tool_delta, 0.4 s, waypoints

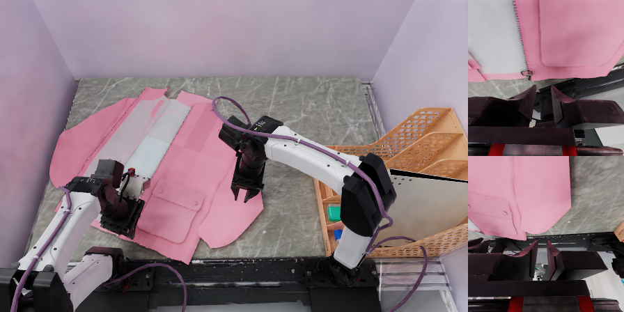R 36 807 363, -11 99 0, 97 11 -19, 21. L -280 878 284, 13 99 10, 94 -9 -33, 35. Camera 937, 2 86 52, 100 -2 0

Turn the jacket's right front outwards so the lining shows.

R536550463504499491500 L511494511504505501499
